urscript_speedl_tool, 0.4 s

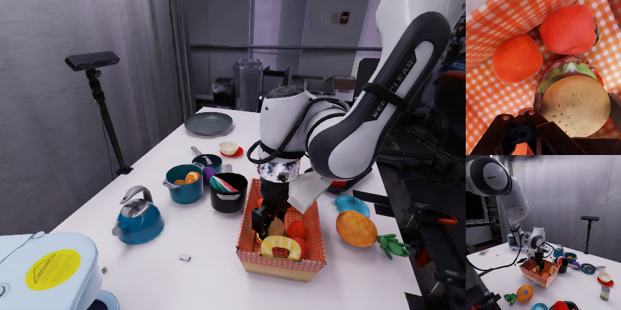R 98 472 431, 1 100 -3, -68 -2 -74, 68. Camera 525, 0 51 86, 100 0 0

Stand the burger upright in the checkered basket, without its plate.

speedl(in_tool([0.002, 0.000, 0.002, 0.01, 0.00, 0.00]), a=5)
rq_move(12)
